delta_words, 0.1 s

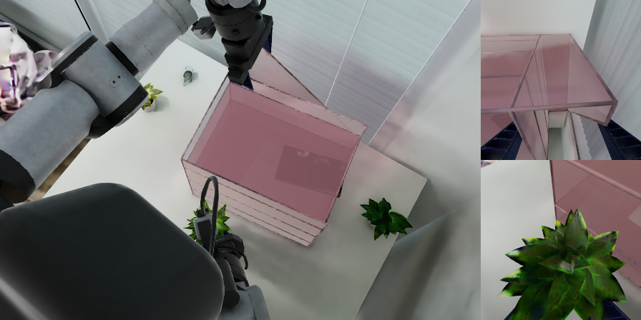R -69 1015 208, -22 69 68, 95 0 31, 33. L 39 836 522, 22 98 -3, 42 -7 90, 90. Camera 1068, 0 94 35, 100 0 0

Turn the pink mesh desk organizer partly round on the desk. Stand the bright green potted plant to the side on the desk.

R right 54 up 1 near 34 cw 10 close 33 L right 0 close 41
